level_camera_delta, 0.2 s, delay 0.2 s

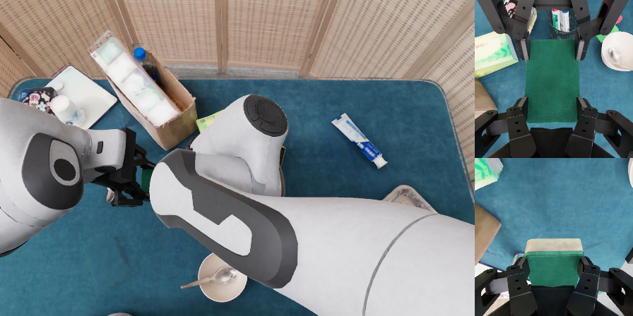R -105 658 198, -46 89 -2, 3 0 -100, 55. L -175 661 195, 46 89 1, 3 -1 -100, 54. Camera 865, 2 93 36, 100 -2 0

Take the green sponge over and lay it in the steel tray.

R500500498500500500460 L500498501501501500531
